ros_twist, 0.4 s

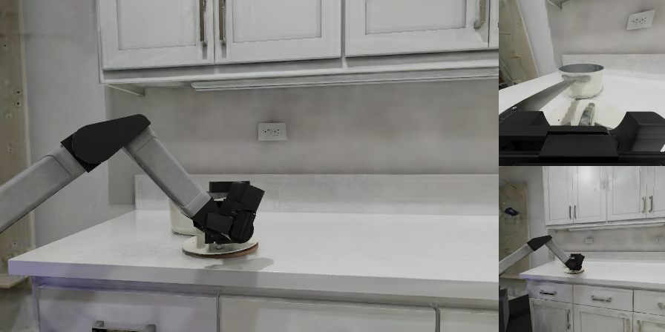R 549 61 40, 34 94 -7, 94 -34 -3, 47. Camera 77 -652 270, 63 78 -6, 78 -63 -1

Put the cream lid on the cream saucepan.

twist: {linear: {x: 0.001, y: 0.001, z: 0.000}, angular: {x: 0.00, y: 0.00, z: 0.00}}
gripper: {position: 0.046}
